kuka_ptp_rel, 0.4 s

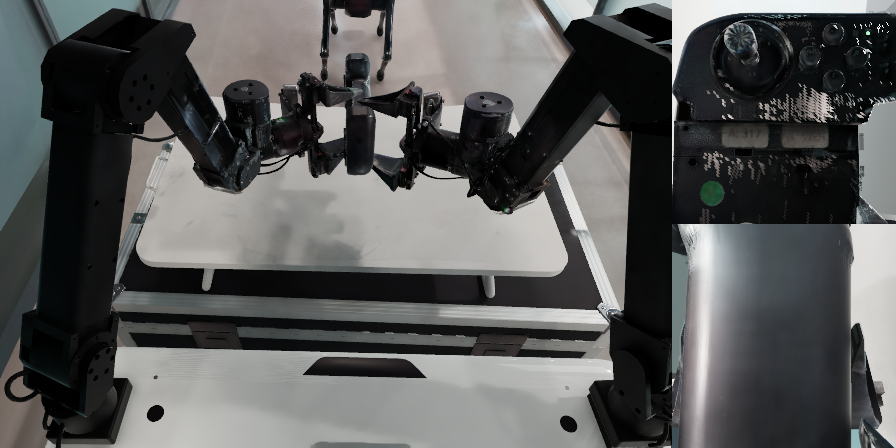R joints 22 116 43 70 -37 89, 387 -13 170, 48 87 -9, -9 -5 -99, 88. L joints -23 124 56 67 39 -94, 433 1 161, 48 -88 -3, 12 3 99, 79. Camera -198 33 619, 66 -1 -75, 1 -100 1

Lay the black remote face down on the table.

R: PTP_REL {A1 0.68, A2 0.46, A3 0.92, A4 -0.46, A5 0.59, A6 0.01}
R: GRIP(84.4)
L: GRIP(38.4)
